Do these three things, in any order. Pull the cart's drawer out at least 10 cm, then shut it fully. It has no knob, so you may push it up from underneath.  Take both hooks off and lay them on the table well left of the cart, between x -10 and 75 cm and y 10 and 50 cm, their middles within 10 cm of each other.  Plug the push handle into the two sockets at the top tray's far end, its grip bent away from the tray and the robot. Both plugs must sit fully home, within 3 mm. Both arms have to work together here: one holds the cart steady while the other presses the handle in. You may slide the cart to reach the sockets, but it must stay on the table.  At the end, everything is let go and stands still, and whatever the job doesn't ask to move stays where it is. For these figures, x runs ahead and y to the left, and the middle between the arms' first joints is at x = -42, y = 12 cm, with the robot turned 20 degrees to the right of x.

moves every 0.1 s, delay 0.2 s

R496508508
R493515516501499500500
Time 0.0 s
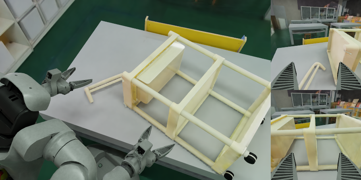C556 R531727345561540569575500434119e412673238 L430723430559537572578498437119e325668307

R488526529501497500460
R484534538501496499460
R482538544502496499460
R482539545502496499460
R483539546502496498460
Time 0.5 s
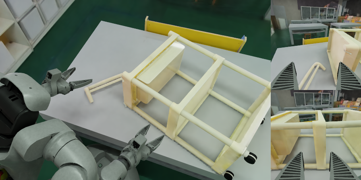C556 R524740357558540571577502437070e414680241 L430723430559537572578498437119e325668307

R483539546502497498460
R483539546502497498475
R483539546502496498495
R483539547502496498500
R484539547502497498500
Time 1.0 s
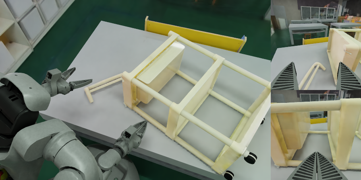C556 R512764381552537577582502443000e421696253 L430723430559537572578498437119e325668307

R485539548502497498500
R485538549502497498500
R490535548502497498500
R494532547502498498500
R500522536
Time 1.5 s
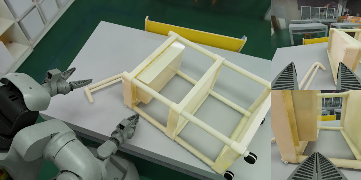C556 R504783401549535580585501447000e428707268 L430723430559537572578498437119e325668307

R502512527e520512522
R503503514e514507509
R504500505
R503499501
R502499500
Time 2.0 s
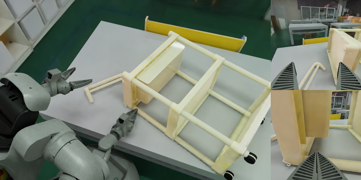C556 R502792414548533581586501449000e436713281 L430723430559537572578498437119e325668307

R502499500
R502499500
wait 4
R506502509
R512504518
R518503527
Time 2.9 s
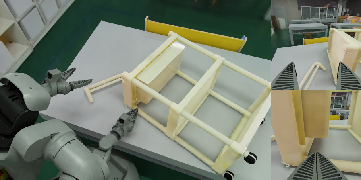C556 R503793415548533581586500449000e438714283 L430723430559537572578498437119e325668307

R520504531
R518501529e521506524
R516498526e520505519
R510491515
R504486506
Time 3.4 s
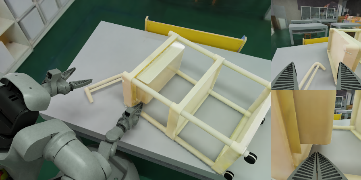C556 R511794426549533581585501448000e443716292 L430723430559537572578498437119e325668307

R499482501500499499500
R496484499
R496472500502499499500
R497464501503499498500
R497460501503499498500
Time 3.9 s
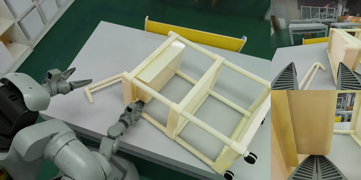C556 R514786429549532581585500448000e444717290 L430723430559537572578498437119e325668307

R497460501503499498500
R497459501504499498500
R497459500504499497500
R497466500503499498500
R497474500502499499500
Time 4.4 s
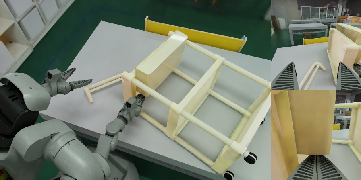C556 R514767429550526583586500448000e440715284 L430723430559537572578498437119e325668307

R497486501
R497494501
R497498501
R497498501
R497498501
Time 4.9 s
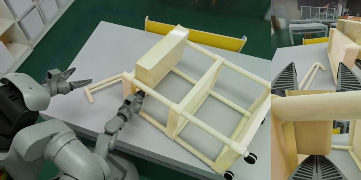C556 R514759429550523584586501449000e439715281 L430723430559537572578498437119e325668307

R497498501
R497499501
R498500501
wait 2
R492500490
R486501479
R482494470
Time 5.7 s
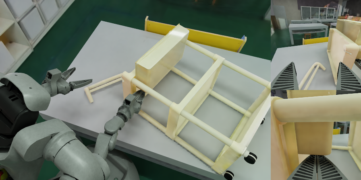C556 R512758429549523584586500449000e438714280 L430723430559537572578498437119e325668307

R480486467500500502500
R479468470502499506500
R478455474503497509500
R481445480503497509500
R484442485503497508500
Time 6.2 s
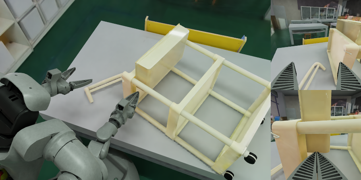C556 R503747417546522586587506451000e431709267 L430723430559537572578498437119e325668307

R493440494504498505500
R501439502505499502500
R510439511505501499500
R517438517505502497500
R526444524502503494500
